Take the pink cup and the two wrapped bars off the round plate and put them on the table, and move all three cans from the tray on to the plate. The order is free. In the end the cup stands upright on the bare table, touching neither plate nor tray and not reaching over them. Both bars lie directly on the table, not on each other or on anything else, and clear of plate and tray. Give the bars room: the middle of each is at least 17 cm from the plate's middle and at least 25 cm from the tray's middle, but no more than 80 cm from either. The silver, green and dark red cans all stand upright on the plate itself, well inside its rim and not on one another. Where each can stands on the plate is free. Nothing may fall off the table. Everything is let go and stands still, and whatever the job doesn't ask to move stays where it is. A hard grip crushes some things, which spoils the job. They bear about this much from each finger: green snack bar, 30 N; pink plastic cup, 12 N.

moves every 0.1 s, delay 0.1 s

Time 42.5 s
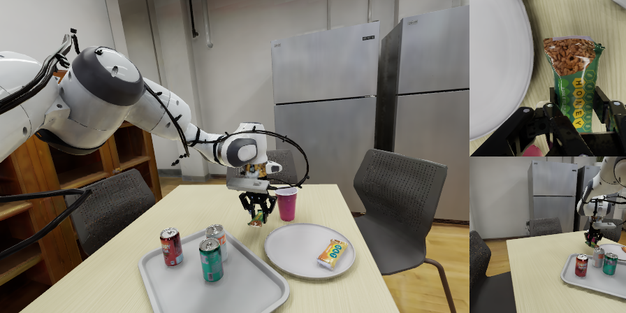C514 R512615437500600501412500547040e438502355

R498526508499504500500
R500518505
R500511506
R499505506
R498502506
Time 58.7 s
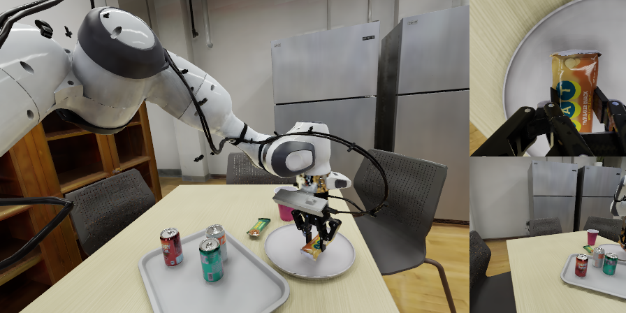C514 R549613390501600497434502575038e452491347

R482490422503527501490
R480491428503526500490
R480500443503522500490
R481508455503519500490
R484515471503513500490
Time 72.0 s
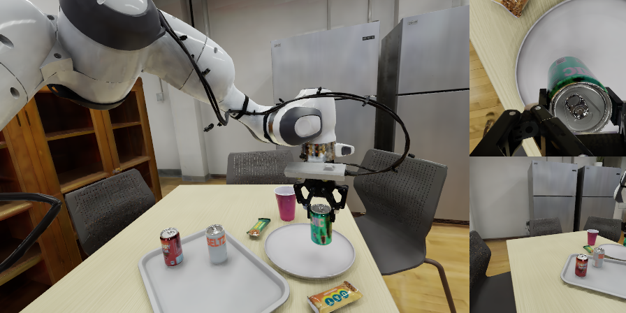C514 R555594396502600499414502552059e456484341

R515534515
R508530510
R504522507
R502516506
R502509505502500502490
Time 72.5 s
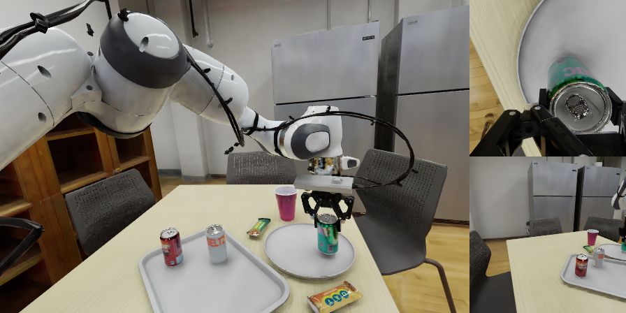C514 R560604400502600498414503551059e462496343

R502505504503500502490
R502503503503500502490
R501503503503500502490
R501503502502500502490
R501503502502500502490
R501503502
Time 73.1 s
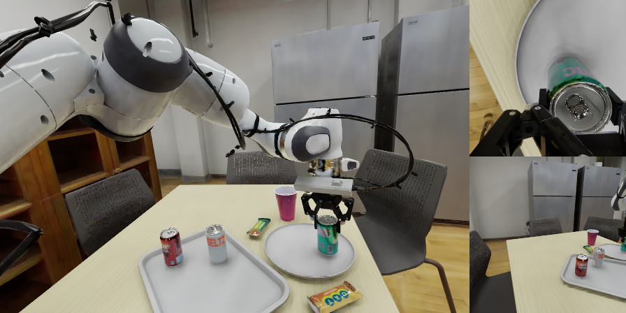C514 R560605401501600498414502551059e463497343

R501502501
hold
hold
hold
hold
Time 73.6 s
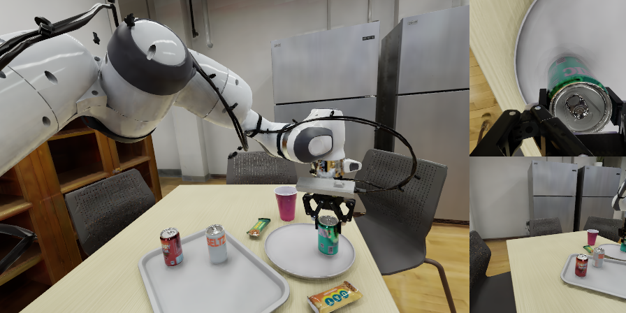C514 R560606401500600500414500551059e464498343

hold
hold
hold
hold
R500500499500500500528
R500501499500500500528
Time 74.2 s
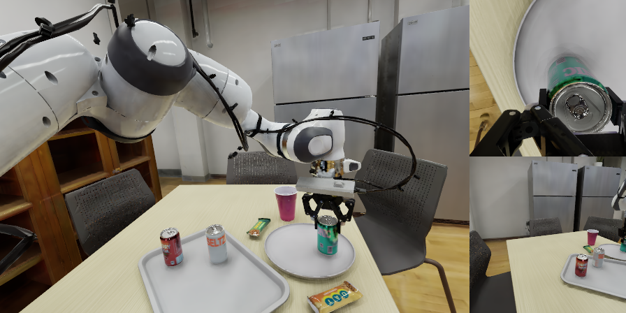C514 R560606401500600500414500551059e464498343

R500500499500500500528
R500499499500501500521
R500489498500501500512
R500480498
R499469498
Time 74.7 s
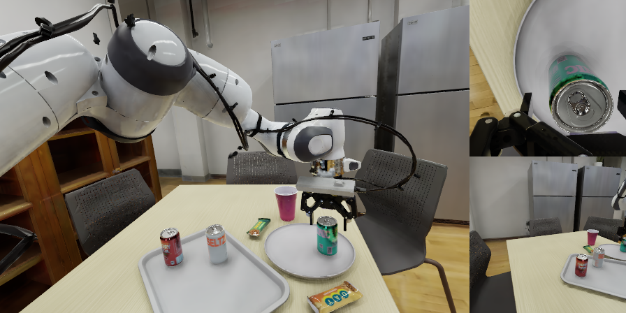C514 R561605402500600500414500551087e464497343

R497461498
R479459498
R462462497
R435475495
R414488492497500500500
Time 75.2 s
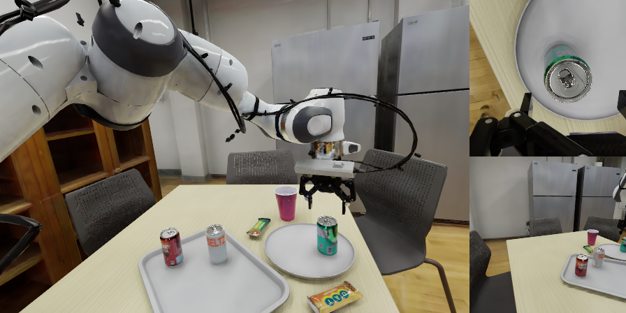C514 R558592404500600502414499550087e460490342

R403498490497501500500
R399502487498502499500
R399503484498502498500
R401501482499502498500
R402500481499502498500
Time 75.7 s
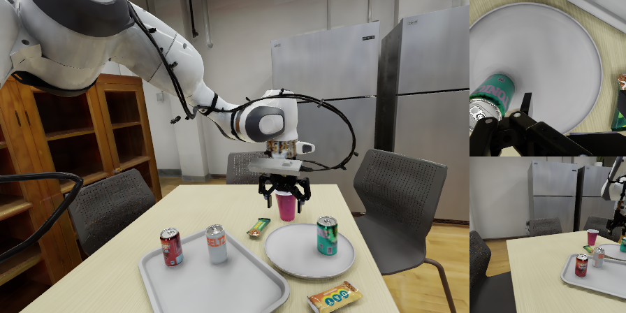C514 R526592407498600500413498549087e442475341

R403499481500502498500
R406498482500502498500
R409498483500502498500
R422498483500502498500
R435498484501502498500
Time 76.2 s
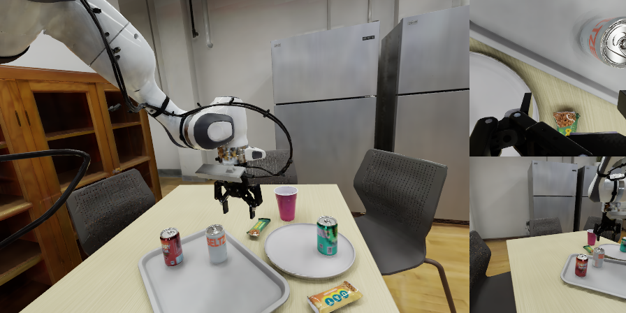C514 R493592407498600499413499549087e426463334

R455498484501502498500
R469497484501502498500
R484497485501502497500
R492497487501502497500
R496497489501502497500
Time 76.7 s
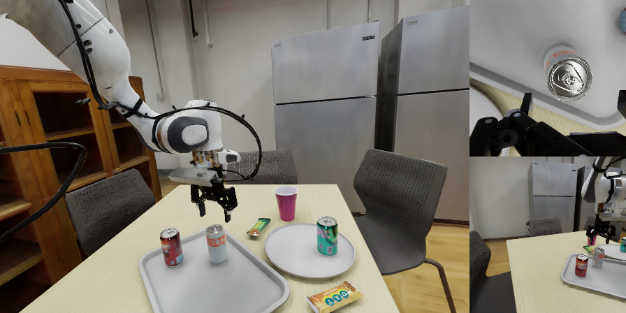C514 R478593405498600499413498550087e421459329

R497497490500501497500
R497498490
R497498491
R496498492
R496499494
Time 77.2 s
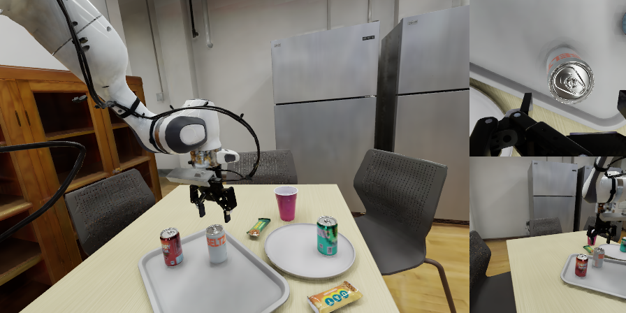C514 R477592404500600499414500551087e420458328

R498499496
R500499498
hold
R502500501
R502501502
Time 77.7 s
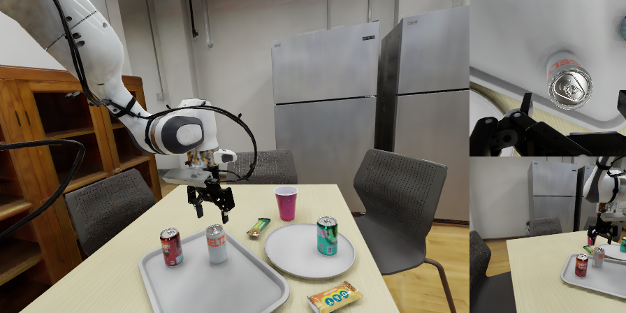C514 R476592402500600500414500551087e420456326

R501501502
R501501502
R501501502
R501501502
R501501502
R501501502
R501501502
R501501502
R501501502
R501501501
R501502501
R501502500
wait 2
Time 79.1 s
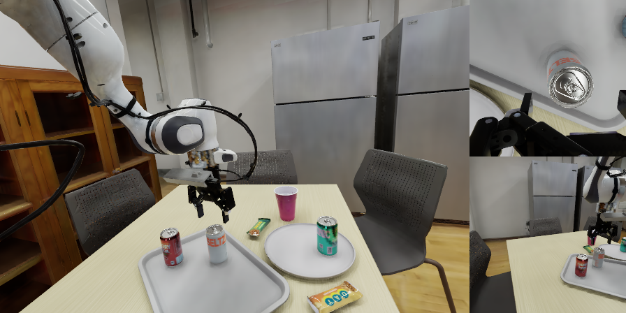C514 R477592403501600499414501551087e420456326

hold
R500509502
R501518504
R501526505
R503531506
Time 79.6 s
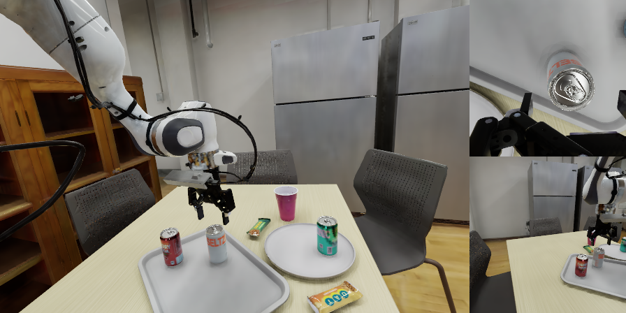C514 R477594403501600498414501551087e420458328

R504530506
R504527505
R503521505
R503517505
R502512505503500501500
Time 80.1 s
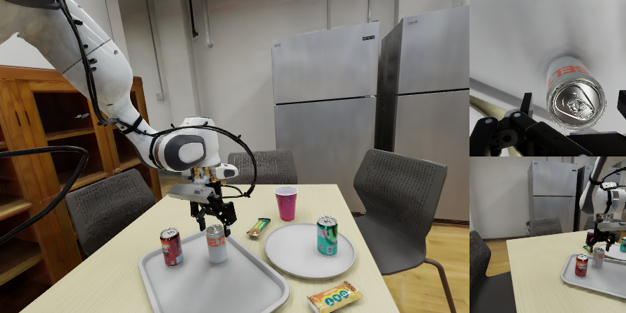C514 R477604403501600497414502551087e420463334

R502509504503500501500
R502506503503500501460
R502504503503500501460
R502502503503499501460
R502501503502499500460
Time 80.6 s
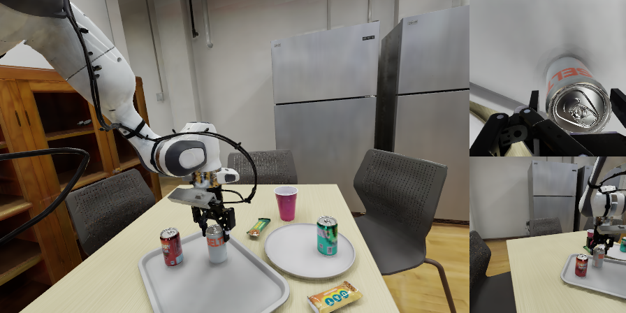C514 R477607403500600498414502552070e421465336

R502500503502499500465
R501500503502500500471
R500491500502500500471
R499483497502500500471
R498465496
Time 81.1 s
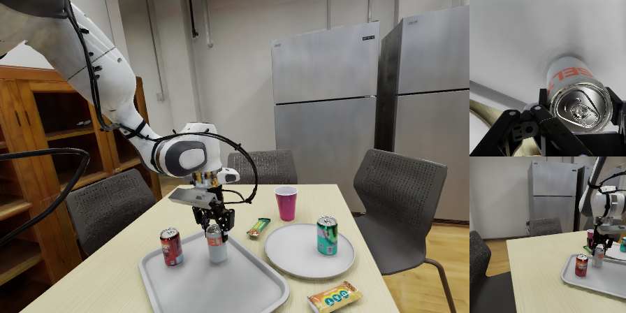C514 R477607404501600499414501551059e421464335

R498448495
R496451494
R491463490
R488478486498501503490
R489488484497502502490
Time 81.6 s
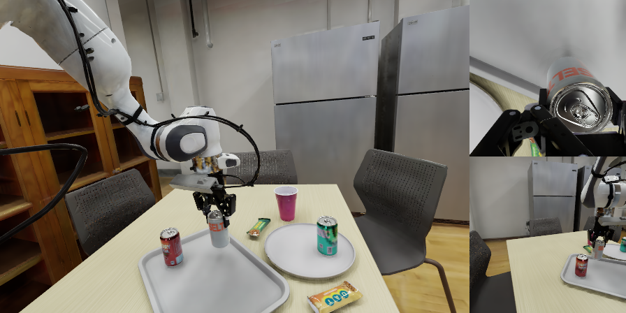C514 R479596407502600503413500550059e421460331

R491492485497502502490
R492492487497502501490
R492492490
R494492494
R496494497
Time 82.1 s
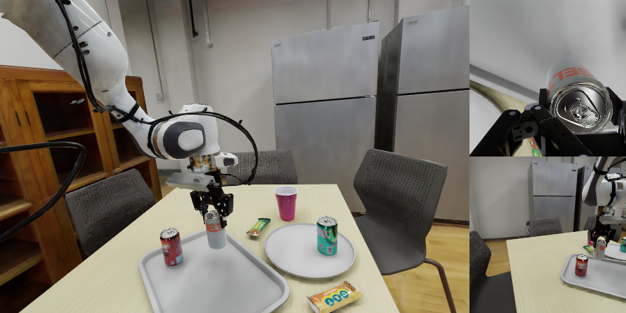C514 R477594404501600500414501551059e420458328

R499497499
hold
R502501501
R502502501
R502502502
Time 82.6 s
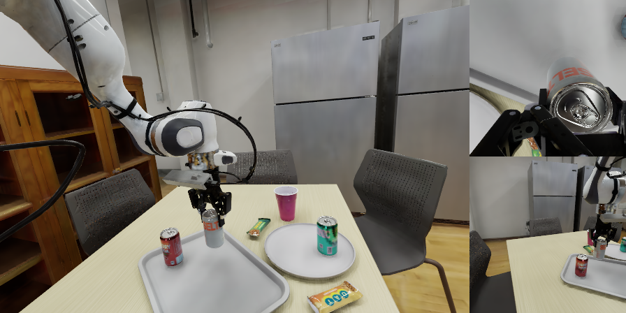C514 R476593402500600500414500552059e421457326

R502502502
R502502502
R502502502
R502502502
R502502502
R502502502
R502502502
R502501502
R502501503
R501500503
R501500502
hold
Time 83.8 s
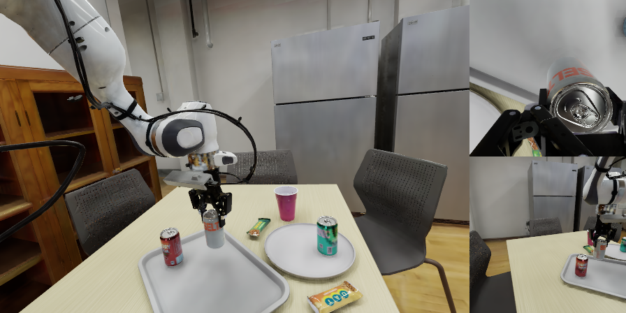C514 R477593403501600500414501551059e420457327

hold
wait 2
R511500499
R522500498
R543501495
R560501493
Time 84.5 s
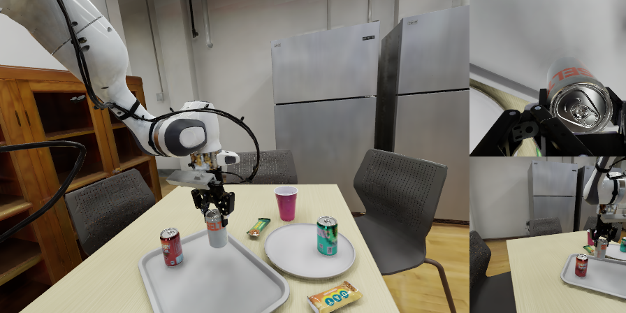C514 R480593403501600500415501552059e422458328

R573502492
R578503493
R579504495
R578505497500498503490
R572506499500498503490
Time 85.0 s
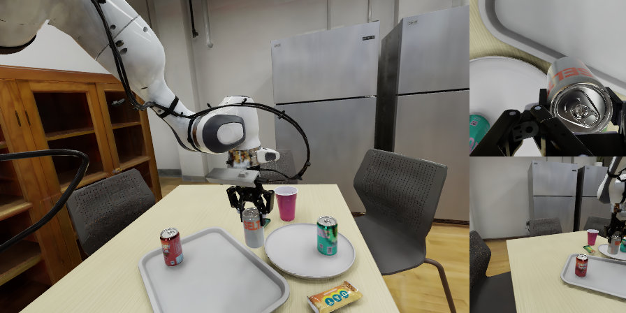C514 R509593398502600500415502553059e433463332

R568506501
R555512504
R545518506
R528525508
R517530508
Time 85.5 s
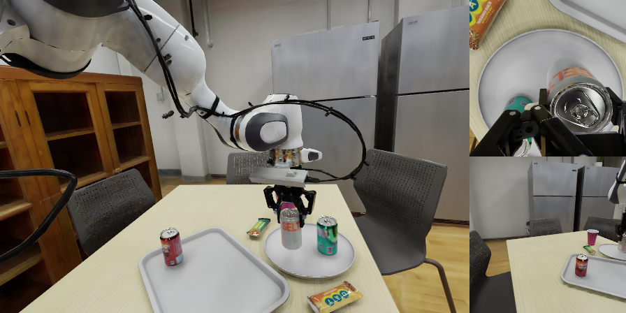C514 R533595395501600499415501552059e445471337

R507529508
R502525508
R500518508
R500513508
R501507507
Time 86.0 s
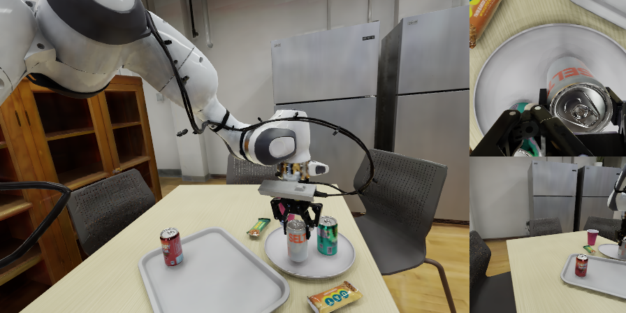C514 R536604395500600498415501552059e449478341

R501503506
R501501506
R501501505
R501501505
R501501505
R501501504
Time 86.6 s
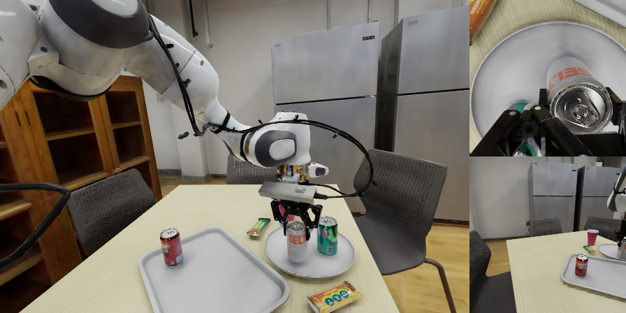C514 R536605396499600498414500552059e450479341

R501501503
R501502502
hold
hold
hold
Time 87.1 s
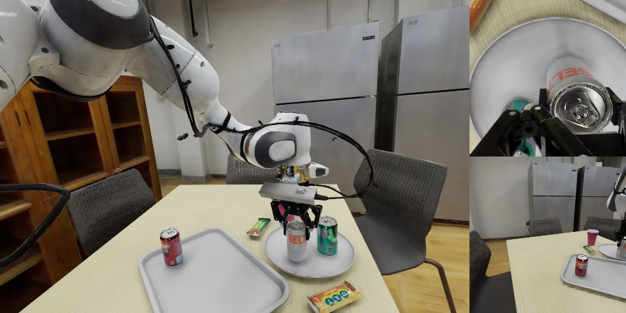C514 R536606397499600500414500551059e450480342

hold
hold
hold
R500499500500500500528
R500500500500500500528
R499499500500500500529
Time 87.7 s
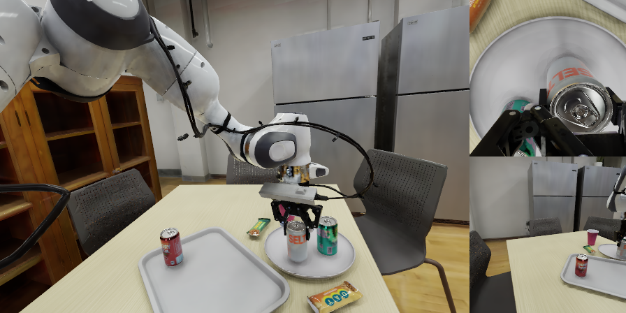C514 R536606397500600500414500551063e450480342

R499498499500500500521
R498490498500500500512
R498480498
R498469497
R497460495
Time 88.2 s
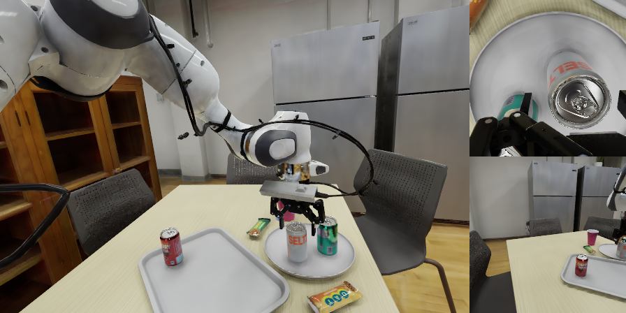C514 R537604398500600501414500551087e449479341

R479458494
R460459493497500502500
R432472494496500502500
R412485493495501502500
R400495491495502502500
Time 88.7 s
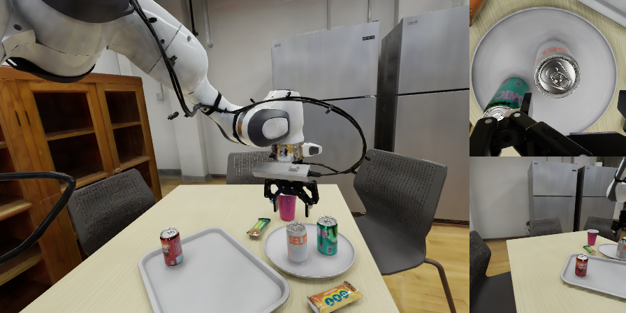C514 R531591402501600503413499550087e444471337

R399499489496502501500
R402500487497502500500
R405499485
R406498485
R407497486
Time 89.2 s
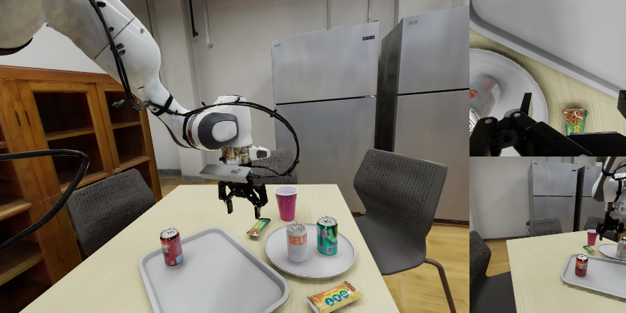C514 R496592405500600501413499550087e429461332

R408497486
R409497487
R412498487
R415498487
R428499487
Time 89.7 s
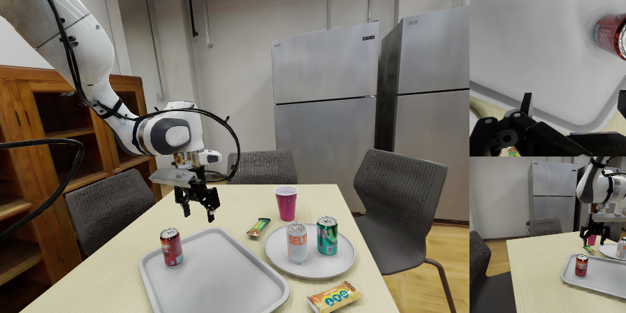C514 R463592406500600500413500550087e419455324

R439499487
R458499487
R471498487
R484498487
R492498487
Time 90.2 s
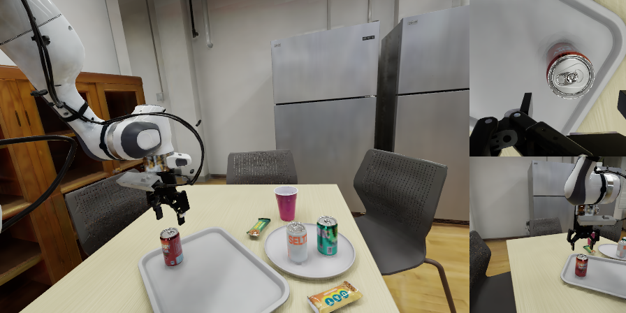C514 R443592407499600500413499550087e413453320

R496498486
R497498486
R497498487
R497498487
R496498489
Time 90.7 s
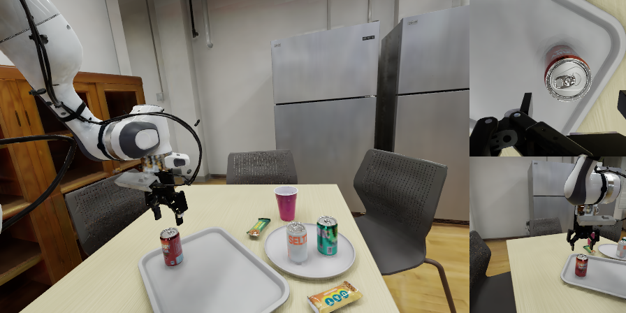C514 R443592406500600500414500550087e413452320

R497498492
R498499495
hold
hold
R502501502
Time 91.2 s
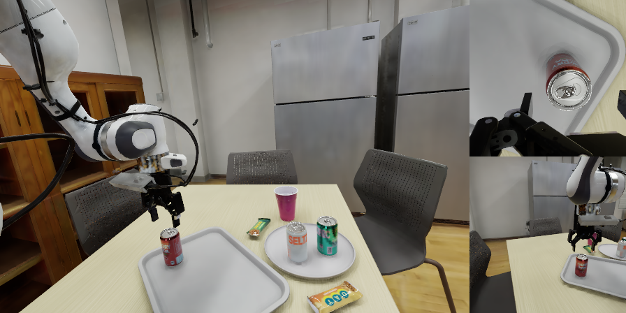C514 R441592403500600500414500551087e414451317

R502501502
R501501502
R501501502
R501501502
R501501502
R501501502
R501501502
R501501502
R501501502
R501501502
R501501502
R501501502
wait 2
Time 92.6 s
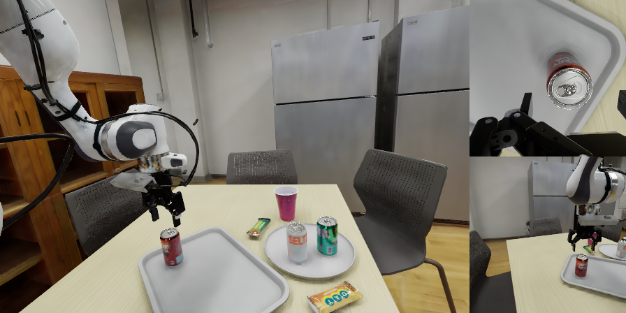C514 R442592404500600500414500551087e414451318

hold
hold
R500509502
R501518504
R501526505
R500532507
